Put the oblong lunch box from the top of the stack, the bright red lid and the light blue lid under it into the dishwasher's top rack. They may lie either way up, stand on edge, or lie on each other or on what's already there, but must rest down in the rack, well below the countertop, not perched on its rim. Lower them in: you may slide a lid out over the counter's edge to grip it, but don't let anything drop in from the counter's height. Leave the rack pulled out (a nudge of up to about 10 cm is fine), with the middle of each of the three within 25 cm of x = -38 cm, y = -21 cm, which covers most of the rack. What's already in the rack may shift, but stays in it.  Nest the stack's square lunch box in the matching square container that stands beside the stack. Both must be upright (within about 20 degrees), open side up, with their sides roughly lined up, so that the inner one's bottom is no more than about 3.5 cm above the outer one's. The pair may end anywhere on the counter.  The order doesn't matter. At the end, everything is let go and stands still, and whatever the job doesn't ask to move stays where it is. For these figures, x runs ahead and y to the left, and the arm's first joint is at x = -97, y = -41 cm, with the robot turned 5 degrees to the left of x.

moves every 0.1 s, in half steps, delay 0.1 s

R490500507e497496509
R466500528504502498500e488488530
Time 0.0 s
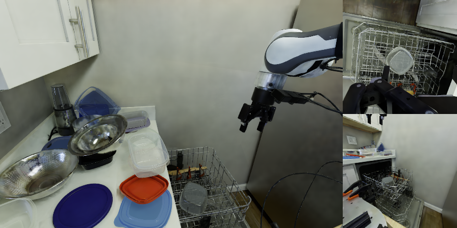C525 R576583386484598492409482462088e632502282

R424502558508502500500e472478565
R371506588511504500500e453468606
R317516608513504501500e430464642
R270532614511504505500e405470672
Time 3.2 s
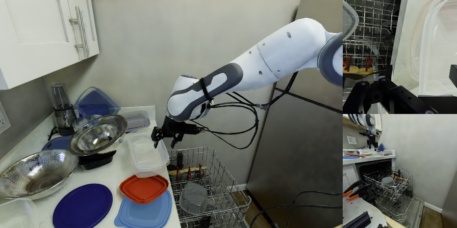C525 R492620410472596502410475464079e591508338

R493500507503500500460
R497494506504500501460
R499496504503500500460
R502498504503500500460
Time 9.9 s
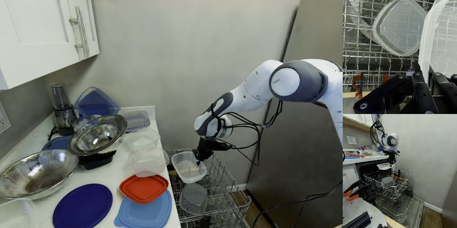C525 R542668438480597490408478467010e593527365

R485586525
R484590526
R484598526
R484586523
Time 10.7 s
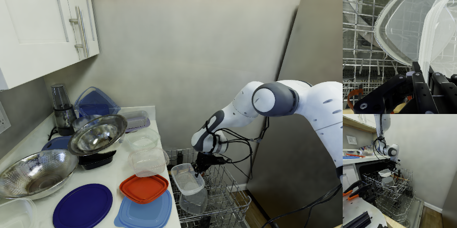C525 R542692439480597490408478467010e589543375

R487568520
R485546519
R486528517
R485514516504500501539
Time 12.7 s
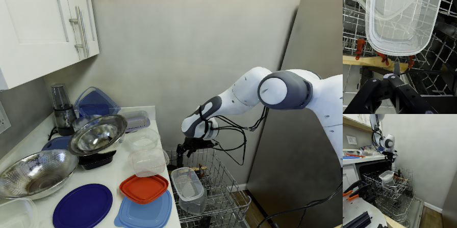C525 R519662449472596505416478450065e587532366

R454346487511486494500
R452348490511488494508
R449348496511488494500
R442354501511488494508
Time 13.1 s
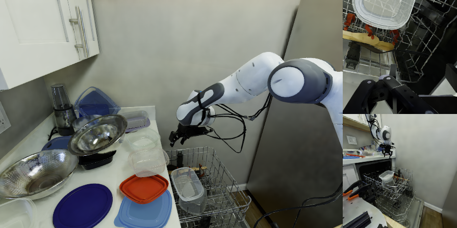C525 R508640450470595511422482441074e587524359

R436358504511490494500
R439392503505494494500
R448428503501498493500
R459458506500502492500
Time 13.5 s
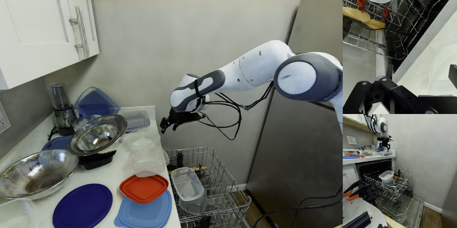C525 R495621451467593515426485434079e586521355

R469478510500504492500
R476490511498504490500
R480494509497504492500
R486494509497504492500
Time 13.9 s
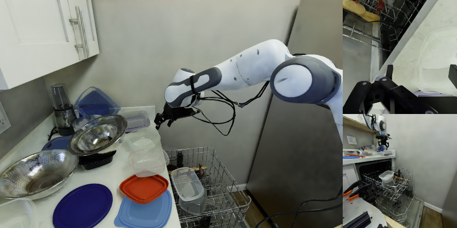C525 R489616452467593516427486433079e584523355

R495494506497504492500
R497494506497506492500
R497494503497506492500
R496494504497506492500
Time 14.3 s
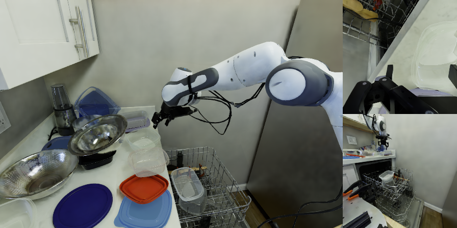C525 R486615453467593515427485433079e582525356

R494496503498504490500
R499498501498504490500
R504498501498506490500
R510500501497506492500
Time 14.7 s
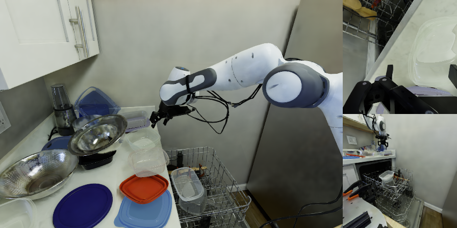C525 R483614454467593515428486433079e581526357

R513500501497506492500
R514498500497506492500
R515498498498506493500
R513498498498504493500
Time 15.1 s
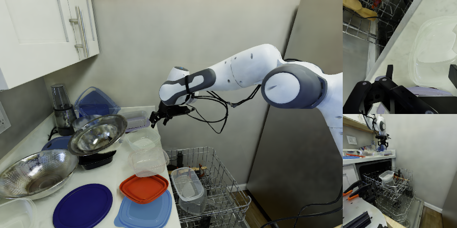C525 R483615454468594515427486434079e580527357

R508498497
R506498497
hold
hold
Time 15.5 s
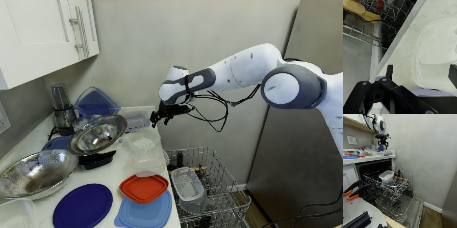C525 R484615454471595515425488435079e580527357

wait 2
R485522510
R468542525
R453564538
R453562538
R456568538
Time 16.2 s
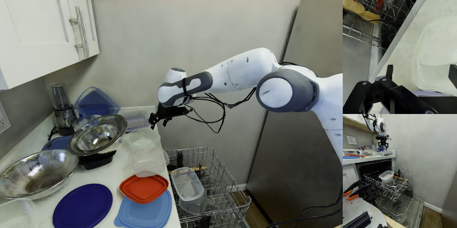C525 R482619455472595515425488435079e578531359

R460568534
R468556528
R474546522
R481528518503500503460
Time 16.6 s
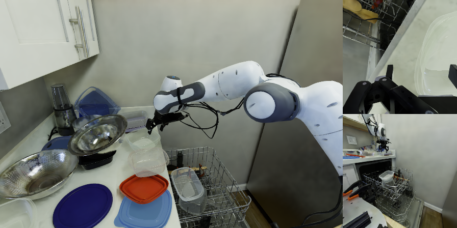C525 R478628458472595514425488434079e574539363

R486514515503500503460
R489506512503502503460
R492502512503502503460
R492502512503502503460
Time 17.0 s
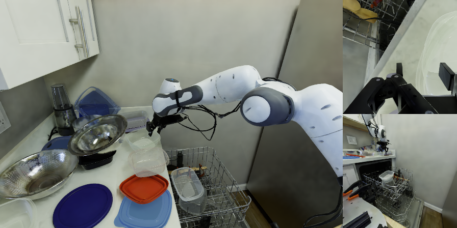C525 R476631459472595514425488434051e573542364

R493504510503500503460
R495504509501500501465
R496504507501500501475
R496504504501500501482
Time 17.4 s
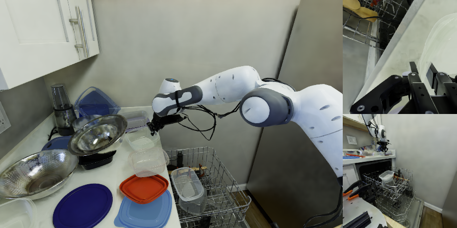C525 R476630460472595515425488435019e573543364

R497504503501500501482
R518504495501512501482
R538502489501524501490
R557502480500532500490
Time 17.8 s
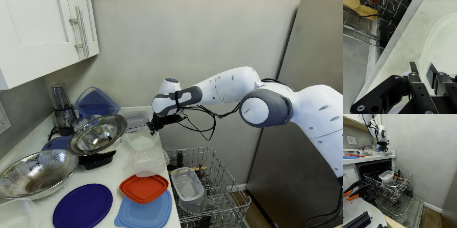C525 R476630461471594516424488437019e573543364

R574502465499536499490
R583502458497536497490
R589502452496536496490
R576502454496524496490
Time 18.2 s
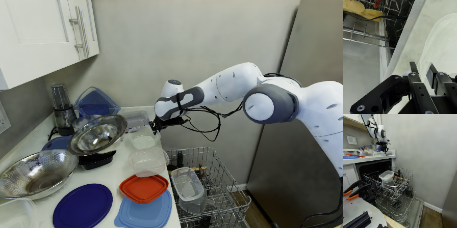C525 R481630462473593523414487451019e573538361

R559502457496514496490
R543502463496506496540
R533500468496502496540
R529500472497502497540
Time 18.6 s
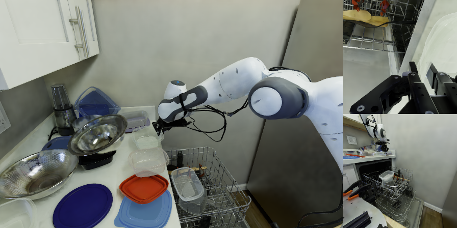C525 R486631459475594524410487457024e575533358

R523496475497502497540
R520462478497502497540
R516438480497500497532
R521424448494502497523
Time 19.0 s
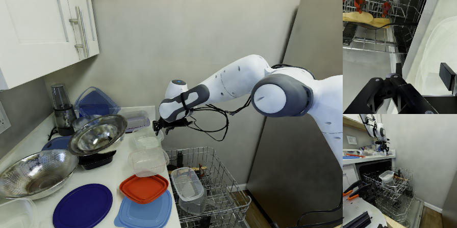C525 R487628458475594525410487458062e576530356

R527422416489504495514
R533446389486504492500
R535466377484504491500
R538484377484506491500
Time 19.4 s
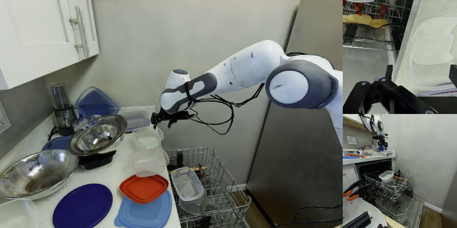C525 R488616450475594524409486460081e580522350

R536498403487504493500
R536502405487504493500
R536502405487504493500
R533502397487506493500
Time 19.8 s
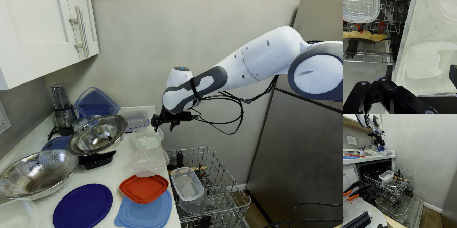C525 R491613436477595520408486463081e584514342

R528500411490504493500
R527498407490504493500
R528498406489504495500
R528498406487504493500
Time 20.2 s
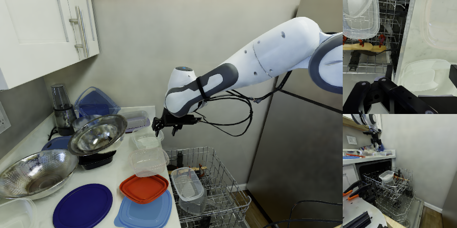C525 R493612424479596517407486466081e588509336

R525498411489504495500
R521498421490504493500
R519498433491502495500
R518500443491502495500
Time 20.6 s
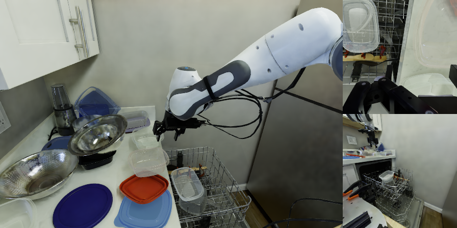C525 R496611413480597514406485469081e592506331

R515500454491502495500
R513500460493500493500
R510500466494500495500
R507500469494500495500
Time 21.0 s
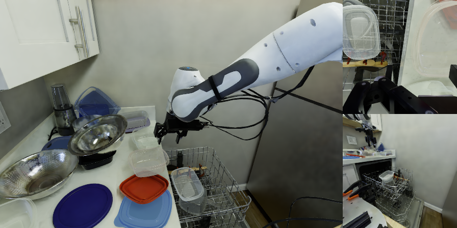C525 R498611407481597512406485470081e595504329

R506502470493500496500
R506502470493500496500
R505500474494500495500
R504500479496500496500
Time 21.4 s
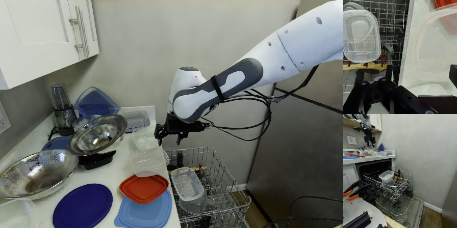C525 R498611404481598512406485471081e596503327

R501500484496500496500
R501502487496500496500
R501502490496498496500
R500502492496498496500
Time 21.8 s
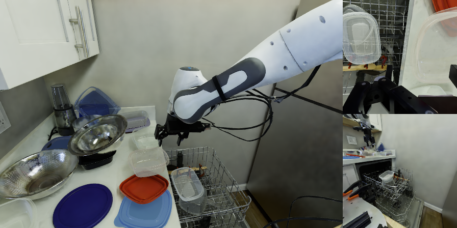C525 R499611403482598511405486471081e597503327

R500500494
hold
R497498503
R497498506
